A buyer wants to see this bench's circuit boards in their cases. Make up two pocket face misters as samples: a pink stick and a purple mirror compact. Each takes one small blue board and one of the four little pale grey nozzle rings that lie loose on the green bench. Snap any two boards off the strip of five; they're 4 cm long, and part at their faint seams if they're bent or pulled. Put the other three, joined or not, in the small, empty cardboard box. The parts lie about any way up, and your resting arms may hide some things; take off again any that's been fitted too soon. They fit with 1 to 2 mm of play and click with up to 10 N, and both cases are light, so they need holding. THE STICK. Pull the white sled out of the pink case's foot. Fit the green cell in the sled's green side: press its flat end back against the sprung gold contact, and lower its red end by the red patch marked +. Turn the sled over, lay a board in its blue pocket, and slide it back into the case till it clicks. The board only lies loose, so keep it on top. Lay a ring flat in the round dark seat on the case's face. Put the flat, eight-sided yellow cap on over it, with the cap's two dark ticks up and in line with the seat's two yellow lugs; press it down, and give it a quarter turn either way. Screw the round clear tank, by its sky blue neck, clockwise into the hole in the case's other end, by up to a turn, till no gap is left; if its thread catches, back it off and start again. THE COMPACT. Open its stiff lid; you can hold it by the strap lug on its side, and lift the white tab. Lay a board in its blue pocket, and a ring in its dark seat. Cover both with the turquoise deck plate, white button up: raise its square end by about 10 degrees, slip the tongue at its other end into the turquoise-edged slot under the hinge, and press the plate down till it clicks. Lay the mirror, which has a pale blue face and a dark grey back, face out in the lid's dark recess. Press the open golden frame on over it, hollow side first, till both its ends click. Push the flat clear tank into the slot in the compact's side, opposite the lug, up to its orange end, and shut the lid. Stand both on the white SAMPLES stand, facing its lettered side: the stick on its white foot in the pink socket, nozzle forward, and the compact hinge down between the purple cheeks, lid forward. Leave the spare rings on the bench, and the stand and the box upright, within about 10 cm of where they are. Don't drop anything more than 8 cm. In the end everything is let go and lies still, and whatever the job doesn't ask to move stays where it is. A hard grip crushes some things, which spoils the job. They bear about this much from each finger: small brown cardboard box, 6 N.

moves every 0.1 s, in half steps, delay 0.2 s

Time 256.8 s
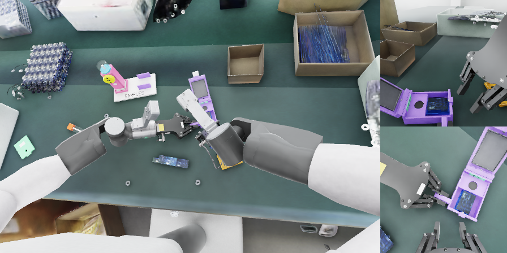C568 R480675306473588540582499558032e562582246 L473684316590541517519500402010e359624253

R494498460498464494500
R494496462498462494500
R494494464500462496500
R496496464500464494500
R494496462498464494500
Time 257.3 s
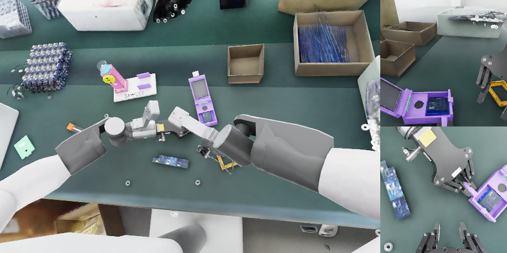C568 R478675296465590526553497584032e564579244 L473684316590541517519500402010e359624253

R492496462498462494500
R492494464500462496500
R490494464498462496500e498494502
R492496464498462494500e496496506
R492498464498462496500
